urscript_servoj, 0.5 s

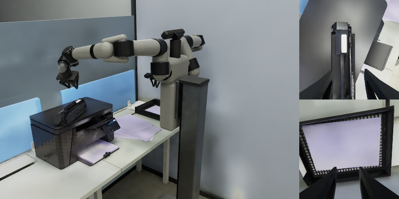R joints -62 81 -70 -105 8 20 -61, 426 -364 249, 1 8 -100, 99 -17 0, 31. L joints -86 87 -77 -90 40 9 -72, 432 383 425, 21 -46 -86, -91 -41 0, 42. Torso joints 704. Base. Camera -704 1188 836, 57 -75 -34, -79 -61 0
servoj([-1.0787, 1.4119, -1.2273, -1.8311, 0.1390, 0.3461, -1.0593]) # right
rq_move(167) # right
servoj([-1.4969, 1.5190, -1.3498, -1.5725, 0.7032, 0.1629, -1.2646]) # left
rq_move(135) # left
set_torso([0.704])
set_base([0.000, 0.000, 0.0000])

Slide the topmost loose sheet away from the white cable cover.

rq_move(168) # right
rq_move(141) # left
set_base([0.025, 0.000, -0.0031])
